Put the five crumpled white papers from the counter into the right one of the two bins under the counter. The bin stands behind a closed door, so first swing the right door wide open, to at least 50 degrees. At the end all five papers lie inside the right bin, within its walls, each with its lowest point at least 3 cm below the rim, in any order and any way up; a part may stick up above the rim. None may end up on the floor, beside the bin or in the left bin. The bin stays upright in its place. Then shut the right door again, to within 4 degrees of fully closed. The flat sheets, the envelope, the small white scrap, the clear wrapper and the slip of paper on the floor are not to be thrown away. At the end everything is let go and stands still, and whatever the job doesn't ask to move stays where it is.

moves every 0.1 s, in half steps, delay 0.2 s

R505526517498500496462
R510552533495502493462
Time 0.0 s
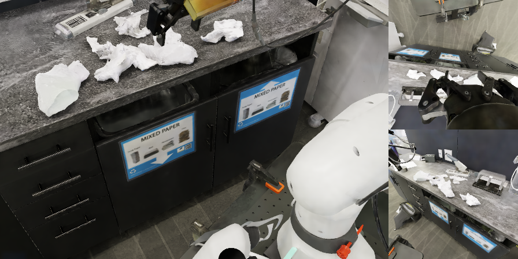C549 R492627431485598515422498438088e580542333

R520594561492502491465
R529624586490502487474
R539648603491500484484
R540658611491500484493
R543660612492496486500
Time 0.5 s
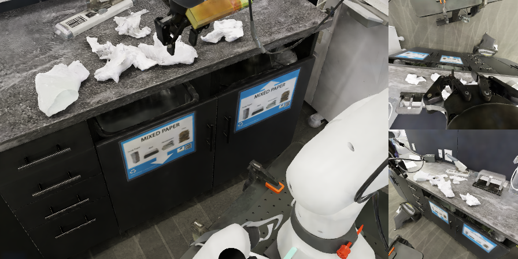C549 R495640437489599511420497440054e574540341

R543656614492494491500
R545654613493492494500
R547654613494490501500
R552654608496488506500
R555654607499488507500
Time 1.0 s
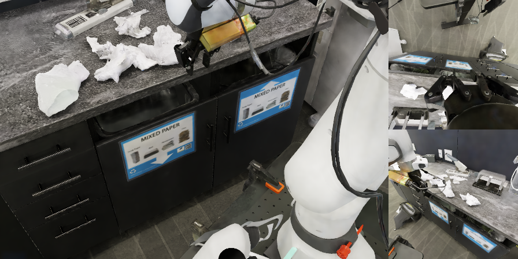C549 R504670454495600505421499438050e557541364

R564652605502486510500
R566652602505486511500
R567652599508486514500
R569654597512488517500
R568652595514490518500
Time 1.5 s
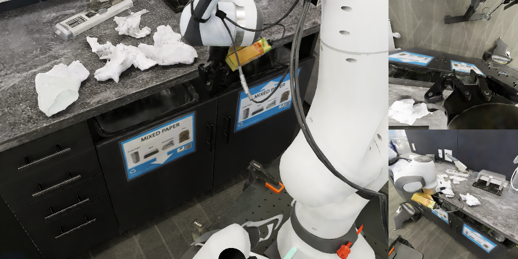C549 R517698470489599504426495433050e547552388

R567652593516492517500
R562650593521496517500
R557648591523498518500
R547642587525502517500
R540638585524504516500
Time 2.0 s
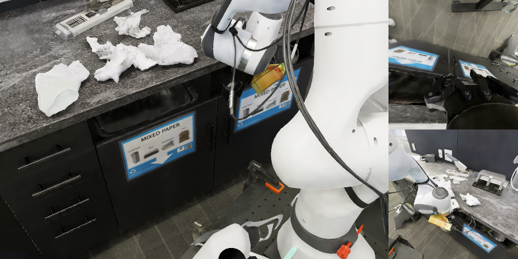C549 R532726483481597512431495428050e556571413

R524624579522506515500
R511612574520504511500
R498590566517502508500
R493574558516502506500
R491546545512500503500
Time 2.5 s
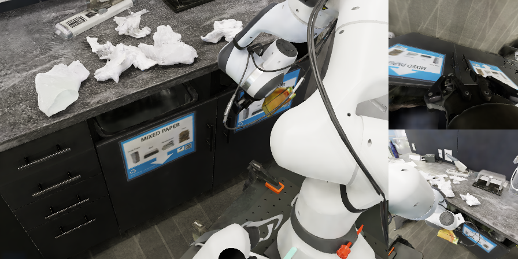C549 R540749493473594523429497429050e576596426

R494522536510500502500
R499506527507500501500
R501496522
R503494516
R504496514
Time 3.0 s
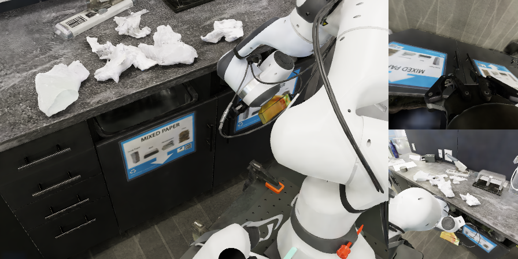C549 R539757498472592527428498430050e579608428

R504498509
R502500505
hold
hold
hold
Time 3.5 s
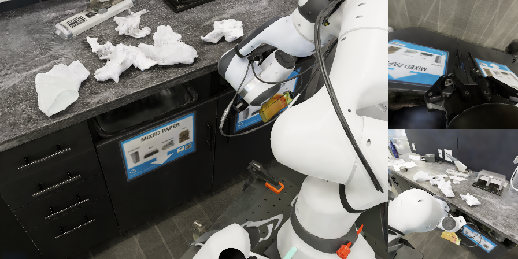C549 R539756500471591529429500430050e580608428

hold
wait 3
R490522507
R480544513
R471566519
R468582523
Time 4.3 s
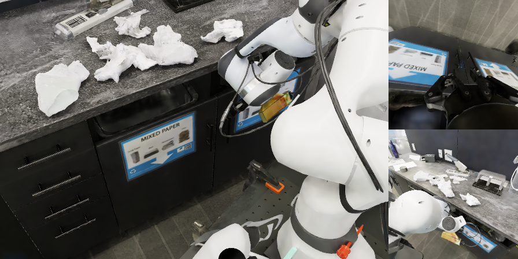C549 R539757500471591529429500430050e580610428

R472584525
R477580527
R483564525
R485550522
R490530517
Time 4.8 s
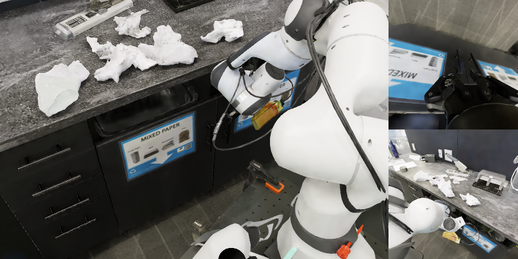C549 R534769503471591530429501429050e575621430

R494516511
R497508508496500502460
R497504503496500500460
R496504502494500501460
R496504500494500501463
